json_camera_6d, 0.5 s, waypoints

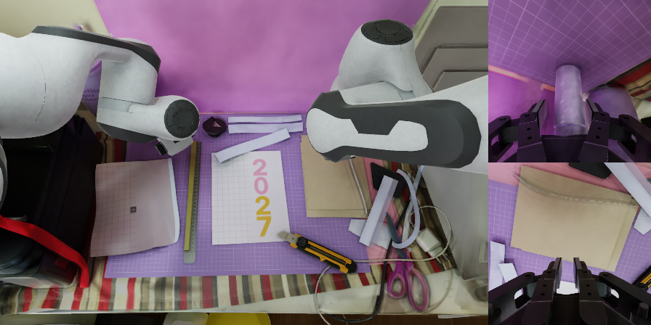R 194 -28 732, -1 47 88, 24 86 -45, 16. L -257 -128 863, -45 -15 88, -78 54 -30, 48. Camera 757, 1 -47 -88
{"right": {"position": [0.194, -0.028, 0.732], "rotation": [0.970, -0.208, 0.122, 0.241, 0.858, -0.454], "gripper": 0.016}, "left": {"position": [-0.257, -0.128, 0.863], "rotation": [0.433, 0.825, 0.363, -0.782, 0.545, -0.304], "gripper": 0.048}}

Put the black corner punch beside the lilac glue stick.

{"right": {"position": [0.194, -0.028, 0.732], "rotation": [0.971, -0.208, 0.121, 0.241, 0.858, -0.454], "gripper": 0.016}, "left": {"position": [-0.258, -0.128, 0.863], "rotation": [0.434, 0.824, 0.364, -0.782, 0.545, -0.303], "gripper": 0.060}}
